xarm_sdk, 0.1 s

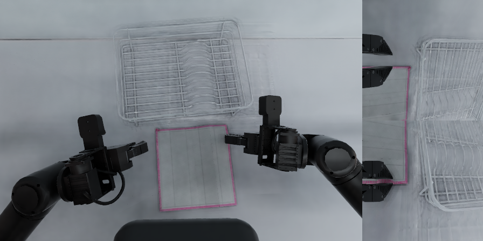R 337 -182 24, 30 34 -89, 7 -94 -34, 9. L 304 98 85, 37 -29 -88, 6 -94 34, 23. Camera 150 6 854, 29 -4 -96, -2 -100 4
right.set_servo_cartesian([337.5, -181.9, 24.5, -159.1, -17.6, -2.2])
right.set_gripper_position(69)
left.set_servo_cartesian([303.6, 97.5, 84.5, 159.1, -19.1, 10.7])
left.set_gripper_position(181)

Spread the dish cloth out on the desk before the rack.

right.set_servo_cartesian([338.1, -176.0, 24.5, -159.2, -17.8, -2.3])
right.set_gripper_position(0)
left.set_servo_cartesian([299.6, 91.5, 84.5, 159.1, -18.7, 10.6])
left.set_gripper_position(171)
